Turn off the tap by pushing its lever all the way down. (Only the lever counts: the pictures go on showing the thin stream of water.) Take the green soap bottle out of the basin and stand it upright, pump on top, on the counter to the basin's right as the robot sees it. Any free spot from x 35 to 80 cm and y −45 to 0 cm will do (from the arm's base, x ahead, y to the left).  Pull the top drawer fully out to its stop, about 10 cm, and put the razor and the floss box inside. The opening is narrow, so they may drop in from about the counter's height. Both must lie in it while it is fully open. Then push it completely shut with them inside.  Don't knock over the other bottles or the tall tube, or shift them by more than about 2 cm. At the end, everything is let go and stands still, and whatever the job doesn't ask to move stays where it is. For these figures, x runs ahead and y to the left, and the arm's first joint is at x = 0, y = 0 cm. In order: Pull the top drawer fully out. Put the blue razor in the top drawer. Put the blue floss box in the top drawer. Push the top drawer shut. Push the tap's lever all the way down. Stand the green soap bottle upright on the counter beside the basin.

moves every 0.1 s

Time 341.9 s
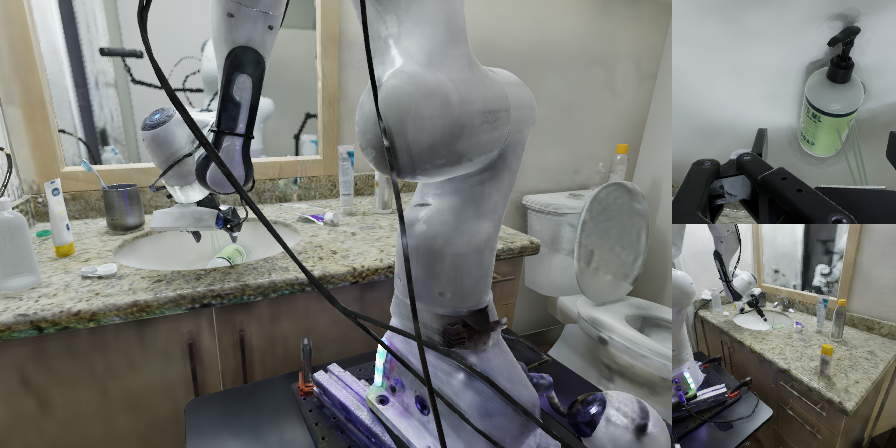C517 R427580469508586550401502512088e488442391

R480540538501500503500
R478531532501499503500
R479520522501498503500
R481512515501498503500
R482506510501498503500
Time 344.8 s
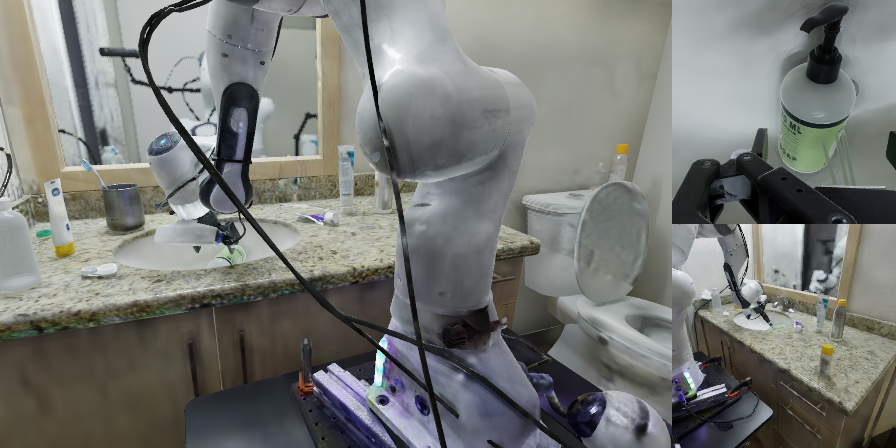C517 R421589479505586551401499511088e482453398

hold
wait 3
R500507508498499500500
R501514517496499500500
R501523525494499500500
R499533531493498501500
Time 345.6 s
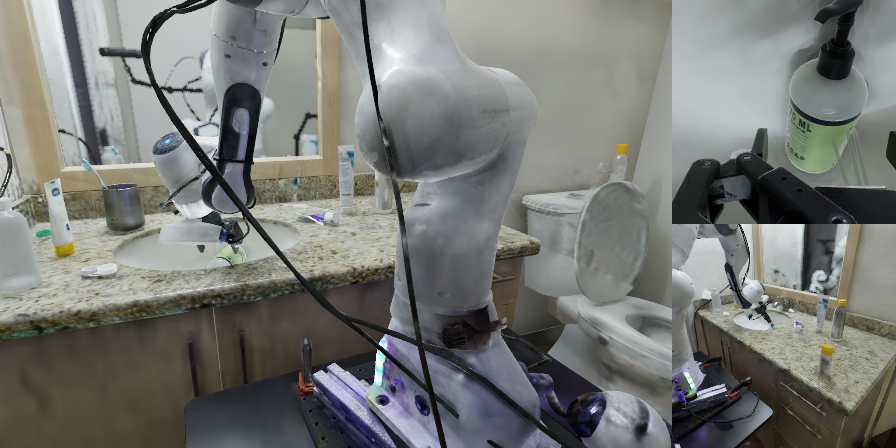C517 R424591481506586550401500512088e482454399

R495540530494498502500
R492543528496498502500
R490541523497498501500
R488537519498498501500
R487527515
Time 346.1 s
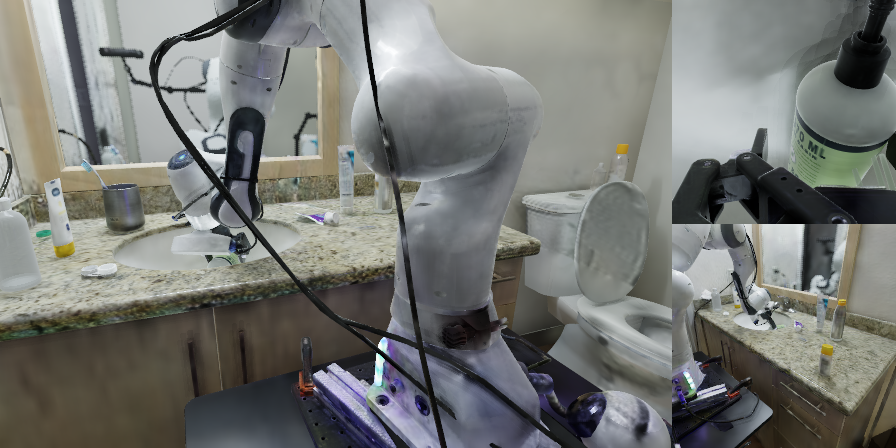C517 R425601488506588547401501511088e481463406

R488518512
R490512510
R492509509
R493508508
R494509507
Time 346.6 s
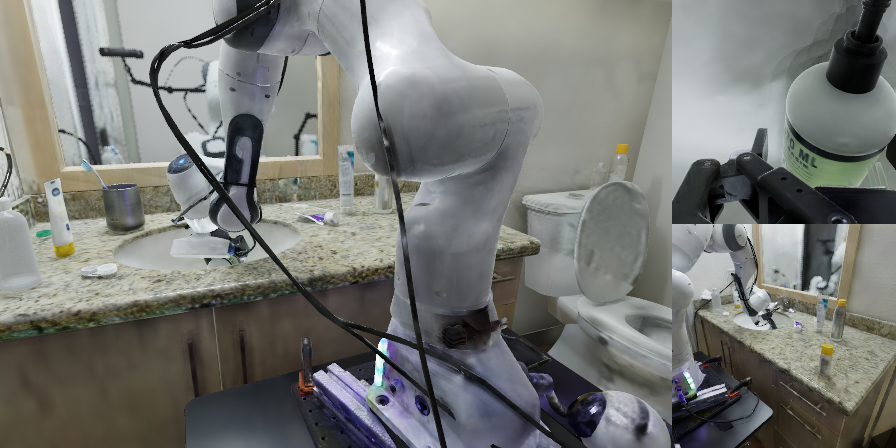C517 R424603489505588547401500511088e481466407

R495509506
R496508504
R497505502
R497502500
R498499499
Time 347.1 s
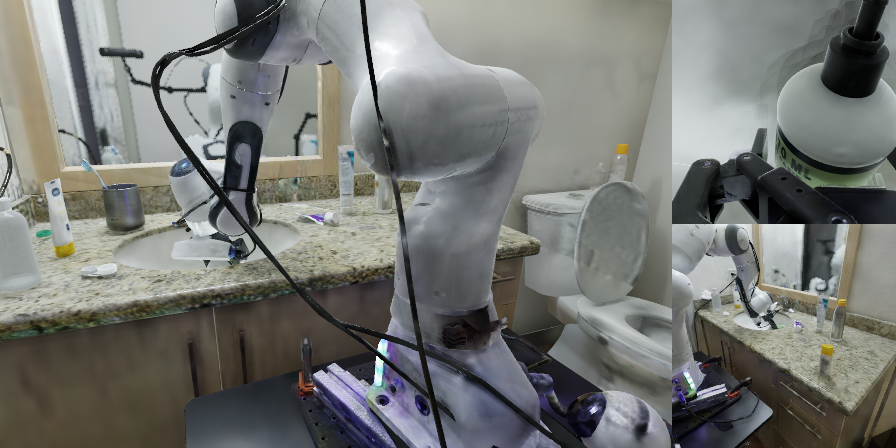C517 R423606491504589546400500510088e480469409

R500498498
R501498498
R502498499
R502498499
R502498499
R502498499
R502498499
R502498499
R502498499
R502498499
R502498499
R502498499
R502498498
R502499498
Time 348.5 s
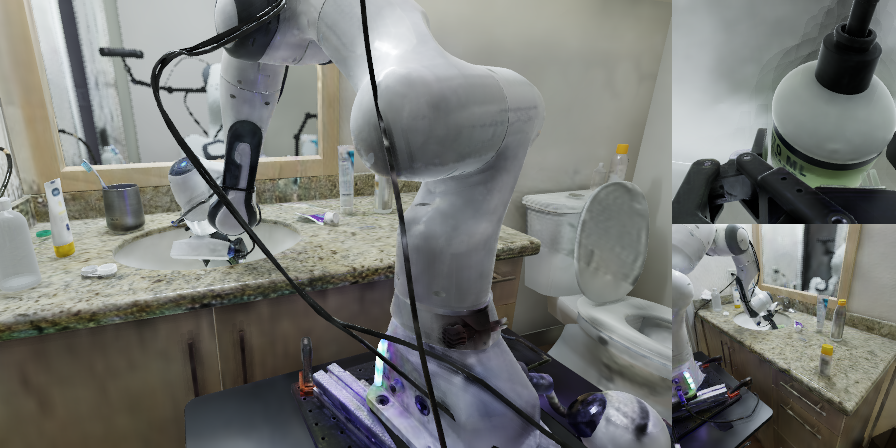C517 R422605491504588546400499510088e480469409

R502500498
R502500498
R502500499
hold
hold
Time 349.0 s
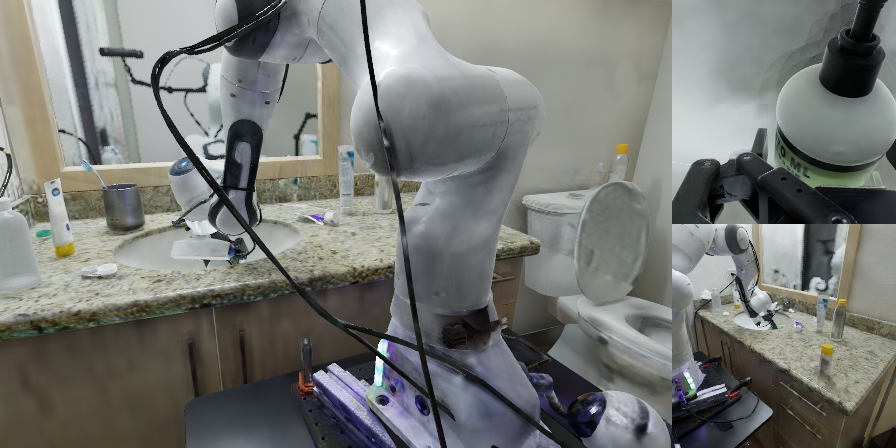C517 R423605490504589546400500510088e481468408

hold
hold
R500500500500501500460
R500500500500501500460
R500500500500501500460
R500500500500500500460
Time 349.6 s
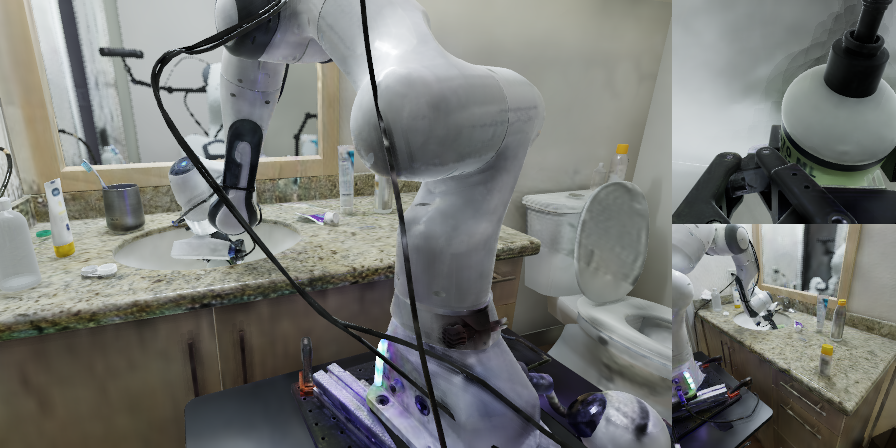C517 R423605490504589546401500510069e481468408

R499500500500500500460
R499500500500500500460
R499500500500500500460
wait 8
R500491495
R501483489
R504464477
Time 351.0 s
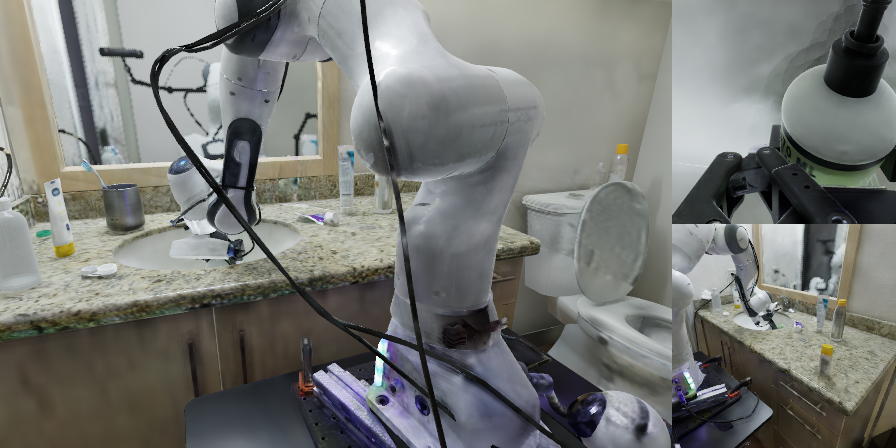C517 R422604489504589546400500510068e481466407

R508447468
R513431458
R517422450
R523420443499501499490
R527421439498501499490
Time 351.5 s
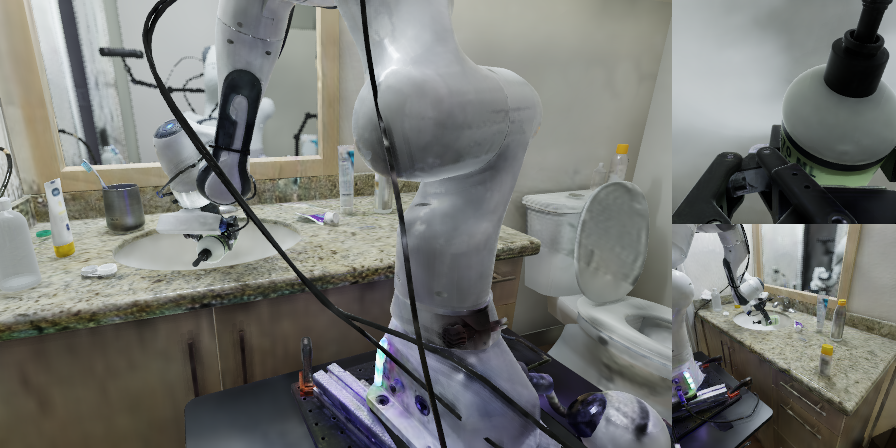C517 R423583475504589545400500509068e487448397

R534433433491498497490
R540444429486494495490
R546464429478490493490
R550478431473487491490
R553486445470486491490
